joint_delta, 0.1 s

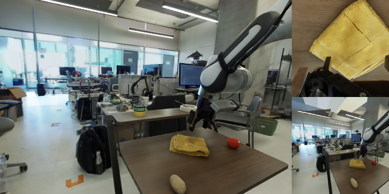R joints 6 51 -5 -89 8 152 -9, 747 31 100, 20 2 -98, -9 100 1, 89. Camera 263 526 361, 90 -40 -17, -40 -92 4

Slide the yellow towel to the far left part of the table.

R511541495549498496520501
